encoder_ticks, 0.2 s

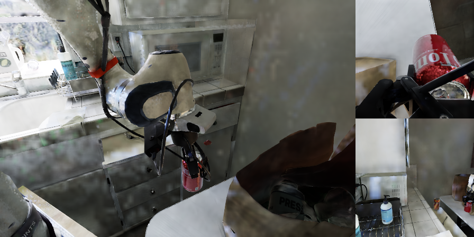R joints -15 1 -21 -156 -14 166 30, 361 -251 178, 10 -13 -99, 80 60 0, 62. Camera 1 -410 576, 76 42 -50, 47 -88 -3
1882,2055,1809,270,1890,3938,2388,62

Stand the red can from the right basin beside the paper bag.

1852,2132,1820,270,1972,4015,2276,63
